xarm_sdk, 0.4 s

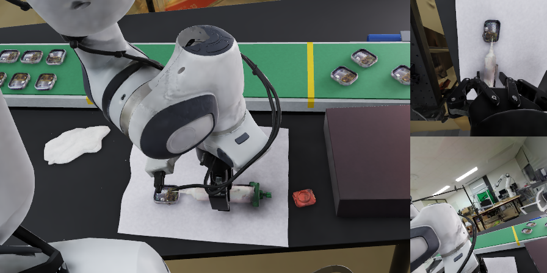R 354 -117 21, 0 0 -100, 100 -3 0, 60. Camera -123 -204 748, 63 14 -76, 9 -99 -11
arm.set_servo_cartesian([353.7, -116.8, 21.3, -180.0, -0.2, 88.4])
arm.set_gripper_position(578)

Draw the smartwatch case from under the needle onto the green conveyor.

arm.set_servo_cartesian([353.1, -79.2, 25.2, -180.0, -0.2, 88.4])
arm.set_gripper_position(850)
